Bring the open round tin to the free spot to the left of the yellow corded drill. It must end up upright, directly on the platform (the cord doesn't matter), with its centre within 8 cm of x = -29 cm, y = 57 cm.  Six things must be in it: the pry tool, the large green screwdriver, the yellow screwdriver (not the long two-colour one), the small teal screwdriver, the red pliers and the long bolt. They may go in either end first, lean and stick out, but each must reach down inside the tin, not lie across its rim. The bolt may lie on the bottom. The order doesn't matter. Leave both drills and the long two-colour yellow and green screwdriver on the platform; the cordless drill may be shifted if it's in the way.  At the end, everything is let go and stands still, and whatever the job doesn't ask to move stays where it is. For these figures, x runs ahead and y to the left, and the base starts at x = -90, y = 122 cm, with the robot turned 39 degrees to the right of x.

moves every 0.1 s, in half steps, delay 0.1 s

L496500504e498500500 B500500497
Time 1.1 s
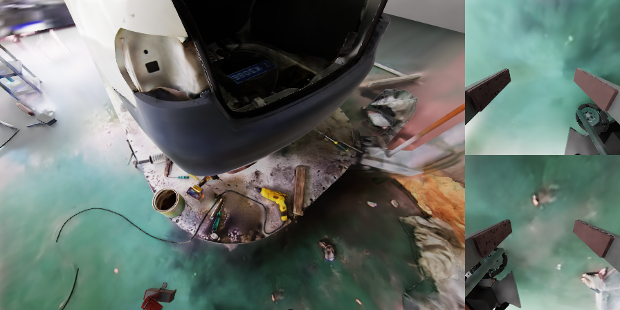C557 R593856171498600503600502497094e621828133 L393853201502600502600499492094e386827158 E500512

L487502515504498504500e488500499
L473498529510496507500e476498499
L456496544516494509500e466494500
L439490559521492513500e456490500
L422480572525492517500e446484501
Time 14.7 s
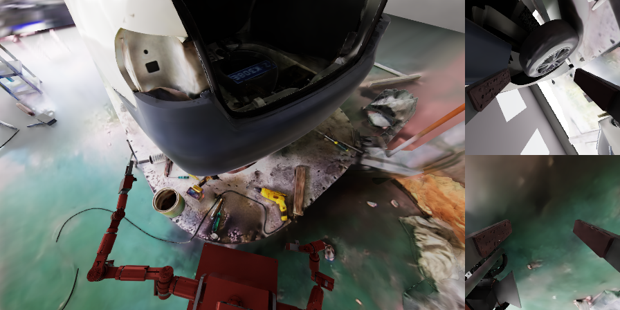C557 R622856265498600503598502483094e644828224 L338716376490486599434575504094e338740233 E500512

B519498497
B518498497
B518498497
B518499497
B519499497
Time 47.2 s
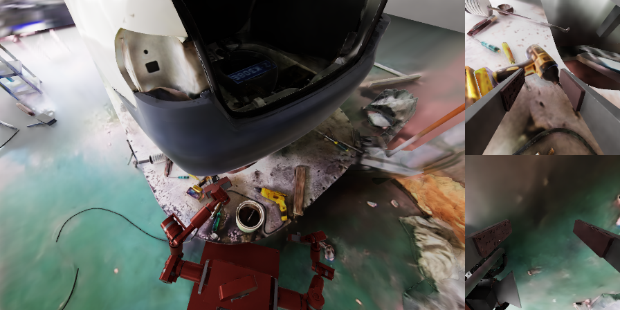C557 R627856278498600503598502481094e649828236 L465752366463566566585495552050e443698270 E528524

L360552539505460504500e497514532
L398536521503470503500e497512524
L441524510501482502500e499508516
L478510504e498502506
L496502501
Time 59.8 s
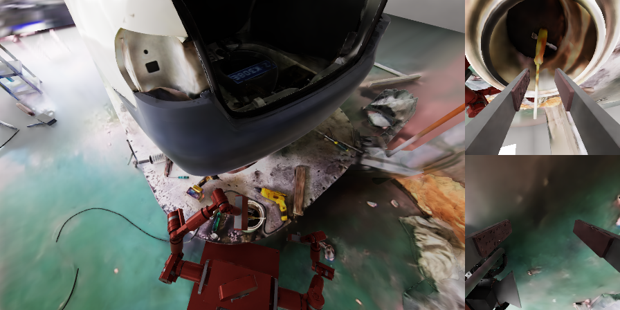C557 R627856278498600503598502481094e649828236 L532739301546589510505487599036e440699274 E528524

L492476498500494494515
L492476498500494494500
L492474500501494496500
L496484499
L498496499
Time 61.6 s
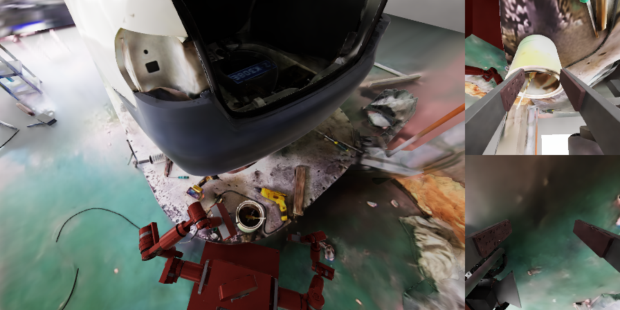C557 R627856278498600503598502481094e649828236 L507732295541588525451499587050e418690255 E528524

L470502487497482497500e474498476
L489500495e491500489
hold
hold
hold
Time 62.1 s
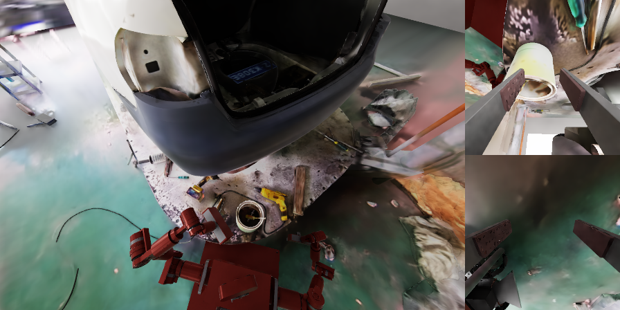C557 R627856278498600503598502481094e649828236 L501733293540587528441501580050e412690249 E528524

hold
L496508499499496502500e499500496
L484528498497484503500e498498485
L470552496494472507500e496498470
L458570494493462509500e497496460
L446580493493452509500e495498451
L436582492494448507500e494500446
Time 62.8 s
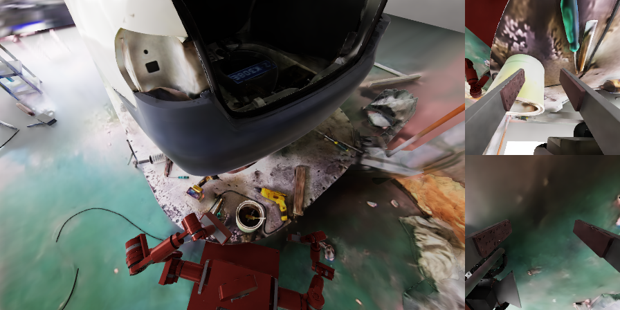C557 R627856278498600503598502481094e649828236 L494745292528591532422502563050e411689243 E528524

L432580489496452507500e493502450
L438568491498458506500e496502455
L448554492499466504500e496502463
L468532495499478502500e498502479
L490510499500492500500e498502491
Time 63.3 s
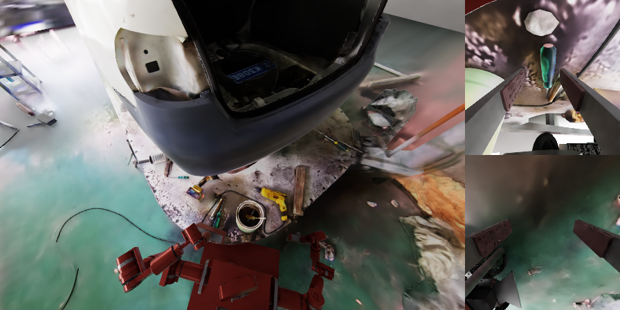C557 R627856278498600503598502481094e649828236 L478763290511593536404500529050e409689232 E528524

hold
hold
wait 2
L498508501
L495518503
L495524505
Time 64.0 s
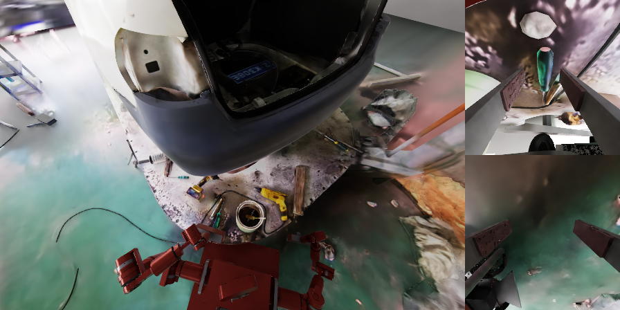C557 R627856278498600503598502481094e649828236 L477765290509593537404499526050e409690232 E528524

L496524505
L497522503499502502500e494500521
L499522504e493500525
L501524504
L501522504
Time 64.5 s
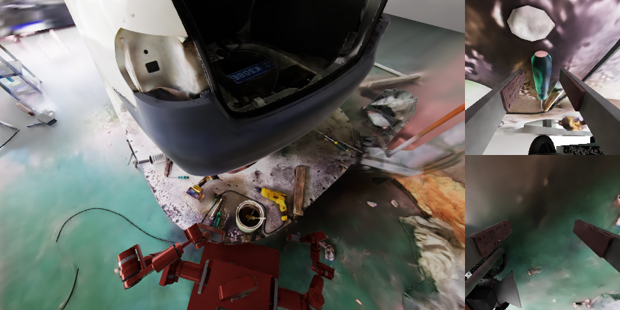C557 R627856278498600503598502481094e649828236 L476771292509593537404498527050e409689235 E528524

L501518504
L501516502
L501512502e494500521
L499510502e491502524
L500506500498500499460
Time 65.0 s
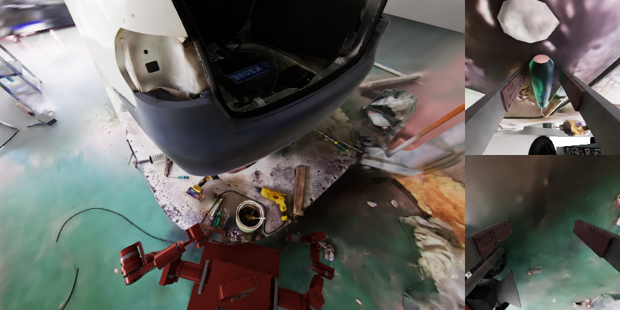C557 R627856278498600503598502481094e649828236 L476775293509593537404498527050e409689238 E528524

L500502500498500499460
L500502500500500500465
L500500500500500500472
L500500500500500500472
L500500500500500500472
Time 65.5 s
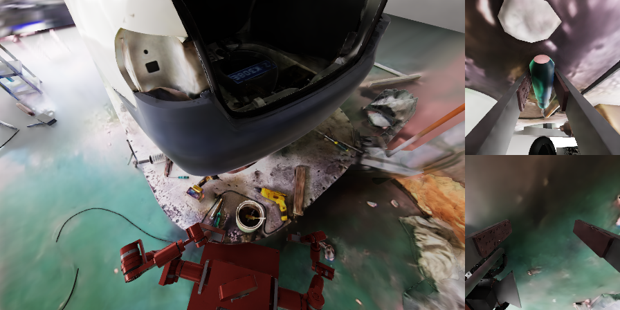C557 R627856278498600503598502481094e649828236 L477776293510593536404499527029e408689239 E528524

L500492500
L500486500502502501490
L500480500
L500474500501500498490
L498472501500498494490e475504514
